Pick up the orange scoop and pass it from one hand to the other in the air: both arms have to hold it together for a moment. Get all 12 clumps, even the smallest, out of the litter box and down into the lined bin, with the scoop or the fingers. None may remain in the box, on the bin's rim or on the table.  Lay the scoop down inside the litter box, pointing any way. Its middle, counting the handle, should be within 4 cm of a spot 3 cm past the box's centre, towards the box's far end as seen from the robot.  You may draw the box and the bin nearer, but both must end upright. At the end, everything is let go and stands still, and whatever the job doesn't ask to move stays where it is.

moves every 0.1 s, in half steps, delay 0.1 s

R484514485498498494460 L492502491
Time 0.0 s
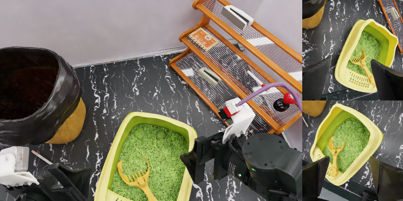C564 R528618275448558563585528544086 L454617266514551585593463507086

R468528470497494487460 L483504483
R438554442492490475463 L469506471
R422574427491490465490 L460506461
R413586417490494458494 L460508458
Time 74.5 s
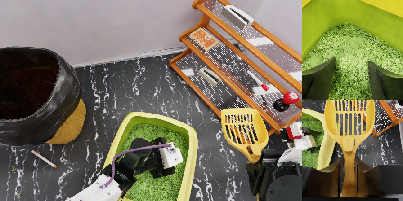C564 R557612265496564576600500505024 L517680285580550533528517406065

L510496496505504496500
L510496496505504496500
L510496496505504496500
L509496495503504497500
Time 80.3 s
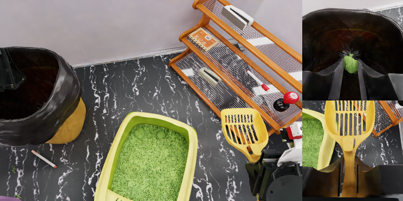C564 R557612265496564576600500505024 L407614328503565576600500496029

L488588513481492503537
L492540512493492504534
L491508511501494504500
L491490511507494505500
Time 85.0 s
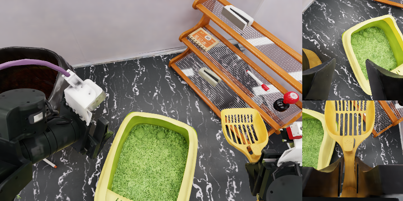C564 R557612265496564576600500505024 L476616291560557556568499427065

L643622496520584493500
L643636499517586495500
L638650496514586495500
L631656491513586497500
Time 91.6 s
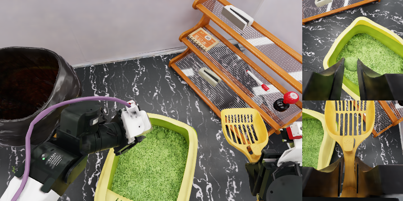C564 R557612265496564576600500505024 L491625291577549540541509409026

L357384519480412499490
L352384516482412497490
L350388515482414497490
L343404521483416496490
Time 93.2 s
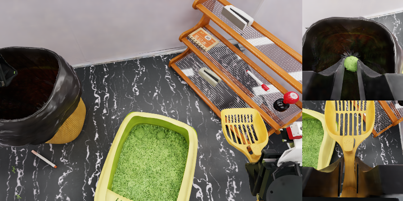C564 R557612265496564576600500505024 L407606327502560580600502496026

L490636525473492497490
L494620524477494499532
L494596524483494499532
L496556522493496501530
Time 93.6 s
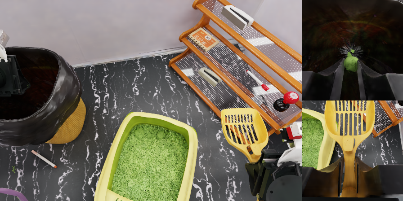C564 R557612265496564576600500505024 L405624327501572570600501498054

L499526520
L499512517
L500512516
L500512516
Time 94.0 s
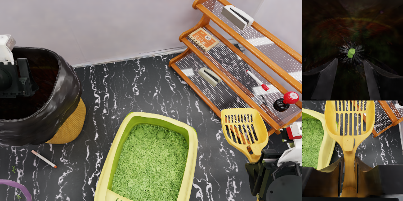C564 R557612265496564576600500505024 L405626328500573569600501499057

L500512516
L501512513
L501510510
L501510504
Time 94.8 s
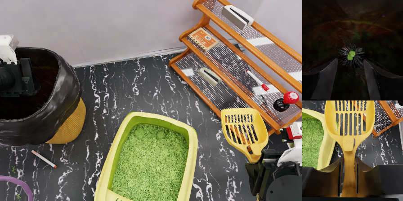C564 R557612265496564576600500505024 L405628330500572570600501499057

L499496498
L499496498
L499496498
L499496498
L499496498
L499496498
L499496498
L499496498
L499496498
hold
L499496498
L499496498
L497470497507500499500
L496444495513500499500
L493394492526500499500
L494354487533500498500
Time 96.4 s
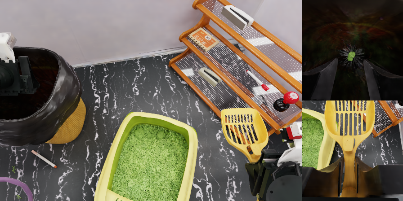C564 R557612265496564576600500505024 L405624331499569572600502499057

L504338475537504497500
L517336461534506496500
L554378437523514496500
L587410421514520495500
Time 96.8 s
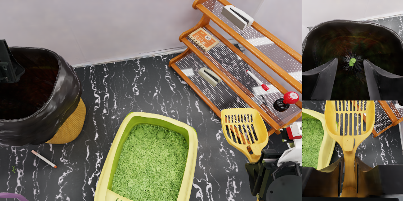C564 R557612265496564576600500505024 L405602330500556583600503498057

L624442399505528496500
L657458391499534496500
L670474390497538497500
L666488391495538497500
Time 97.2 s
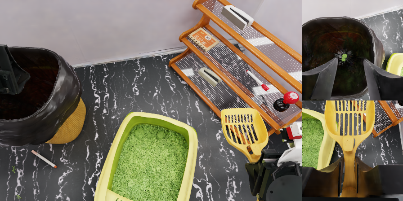C564 R557612265496564576600500505024 L422594317510554584599503486057

L655518395492532497500
L649536403490528498500
L641568418492520499500
L633582439497512500500
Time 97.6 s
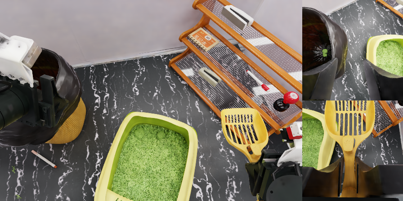C564 R557612265496564576600500505024 L450598300528559576594501465057

L619600459502504499500
L609606476506500498500
L606606487510496496500
L608602493513496494500
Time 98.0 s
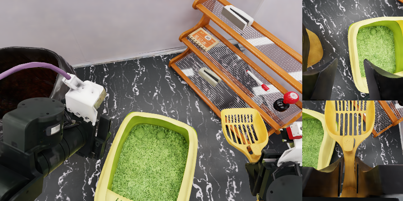C564 R557612265496564576600500505024 L471618289534566567589500455057

L608602496515496492500
L608604501515496490500
L603616508512496489500
L601634515509496492500
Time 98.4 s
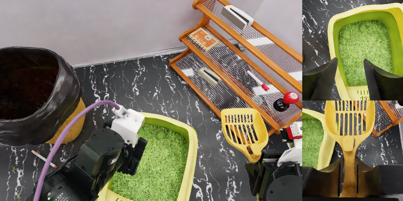C564 R557612265496564576600500505024 L488637284536566566587501451057

L592644520508496493500
L586644525508496493500
L567628537511496491500
L551614549512494489500
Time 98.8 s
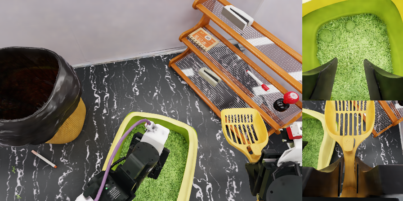C564 R557612265496564576600500505024 L503665285536569563586502449057

L534586547514494488500
L524564543514494488500
L516544534512494489500
L511536528511496491500
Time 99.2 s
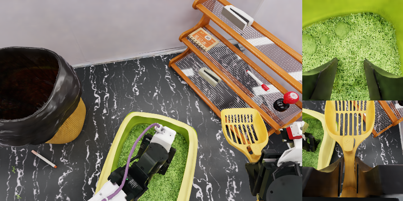C564 R557612265496564576600500505024 L507678289537567565586501449057

L504524520508496493500
L498516513505496496500
L494508508503496497500
L492506507
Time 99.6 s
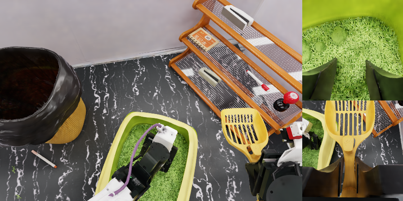C564 R557612265496564576600500505024 L509681291539564566586500449057

L491506505
L491506505
L490508504
L490510501
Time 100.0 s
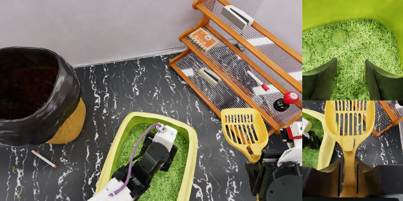C564 R557612265496564576600500505024 L509680292539563567587500450057

L493510498
L496506498
hold
hold
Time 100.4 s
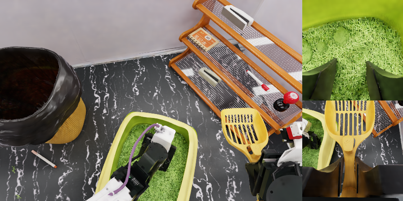C564 R557612265496564576600500505024 L508681292538563567587500451057

hold
L500500500500500500460
L500500500500500500460
L500500500500500500460
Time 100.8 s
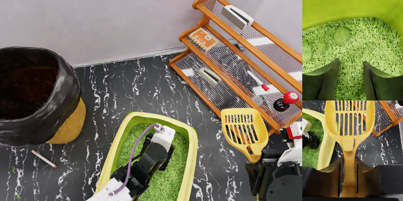C564 R557612265496564576600500505024 L508681292538563568587500451032

L500500500500500500481
L500500500500500500485
L502500499500500500486
L500500500500500500486
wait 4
L496474490
L491448481
L478400466
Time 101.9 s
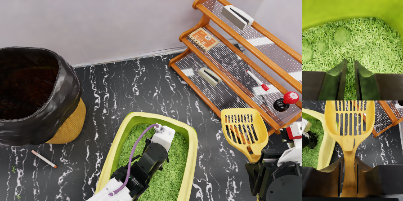C564 R557612265496564576600500505024 L508681292538563568587500451015

L469354456
L449318463504498499490
L431310470504496499490
L413324483501494502490
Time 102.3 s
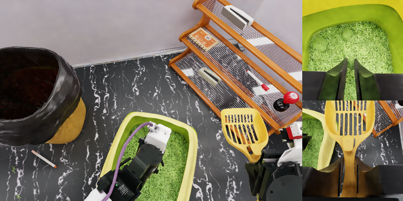C564 R557612265496564576600500505024 L503659288539560570588499452015

L398332494498492504490
L385344500498494507490
L382352500497498508490
L381358498497502508490
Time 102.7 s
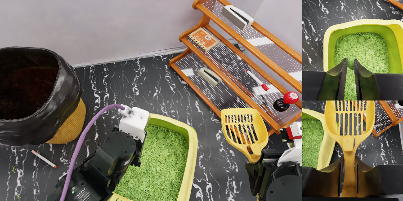C564 R557612265496564576600500505024 L489636291533557575592499460015

L380360499495504507490
L381362498495506507490
L384364495497506505490
L381378501497506505490
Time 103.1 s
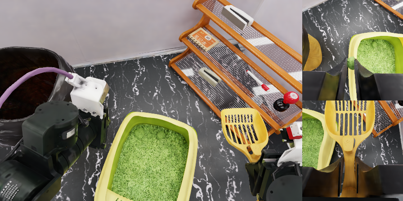C564 R557612265496564576600500505024 L469613298528555579594500467015

L380402512494504505490
L372444530490498506490
L368470544488494505490
L369496554491490502490
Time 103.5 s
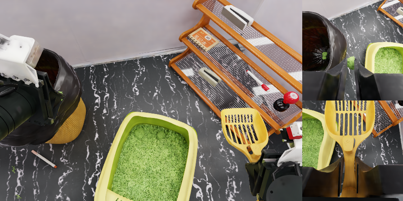C564 R557612265496564576600500505024 L442594307518553583597502477015

L371506563496488501490
L372510570500486500490
L373504577504484499490
L391512572503486500490
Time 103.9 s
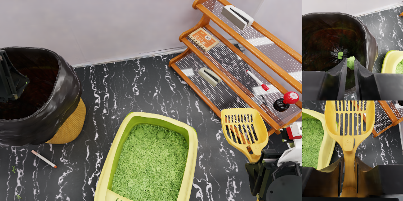C564 R557612265496564576600500505024 L418597319506555584600501492015

L410522564500488500490
L449556545490496501490
L475584530482500500490
L499608514474502501490
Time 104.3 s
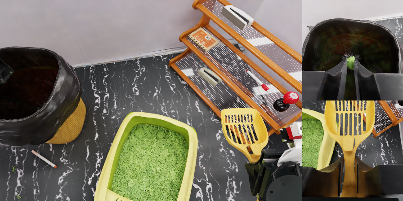C564 R557612265496564576600500505024 L405607329499559581600500501015

L508626509470504502490
L511610509473504503540
L509586511481506503540
L512542511491508502540
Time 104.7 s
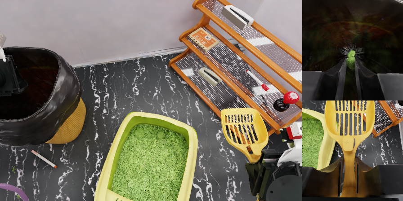C564 R557612265496564576600500505024 L403624328499571571600499503035

L515512505498508504518
L514492507503508503514
L515490505503508503507
L514490504503508503500
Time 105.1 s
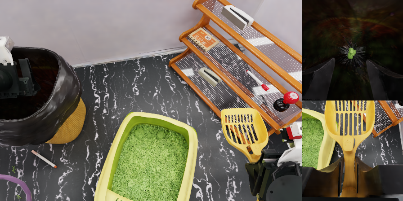C564 R557612265496564576600500505024 L403629329498573568600499504068

L514490504503508503500
L514490504503508503500
L510492502504506502500
L504492502
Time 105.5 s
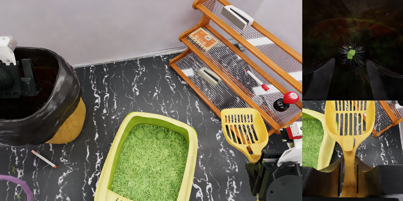C564 R557612265496564576600500505024 L405629329499573568600500501068

L501492502
L502494499
L502496496
L502496496
